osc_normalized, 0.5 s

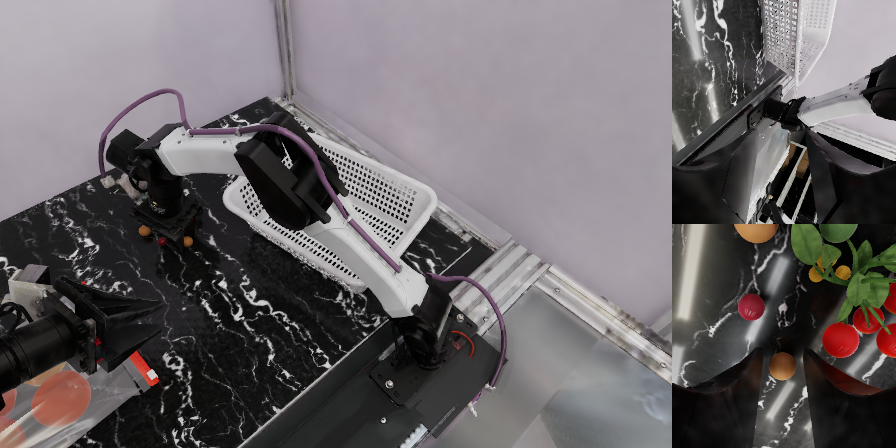R 478 -114 16, 29 14 -95, 43 -91 0, 32. L 238 13 188, 20 -88 -43, 11 -42 90, 40. Camera -126 2 698, 48 -42 -77, -66 -75 0

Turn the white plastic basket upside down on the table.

[0.015, 0.011, 0.289, 0.045, -0.132, -0.001, 0.24, 0.000, 0.000, 0.000, 0.000, 0.000, 0.000, 0.08]
